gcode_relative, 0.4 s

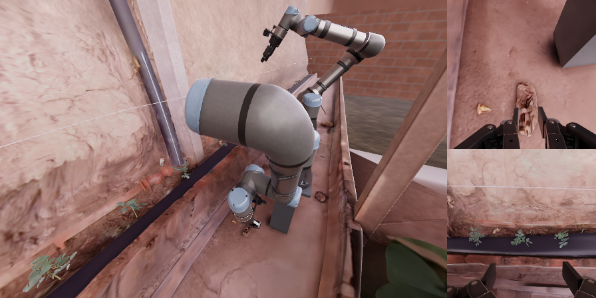R 371 -371 620, 47 -1 -88, -1 -100 1, 88. L 136 433 -34, -5 -42 -91, -99 13 0, 30. Camera 6 959 690, 39 -77 -50, -89 -46 0

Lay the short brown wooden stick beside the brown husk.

T2 G91 G1 X-0.2 Y-0.3 Z-0.3 A-0.1 B-0.1 C0.0 S30.4
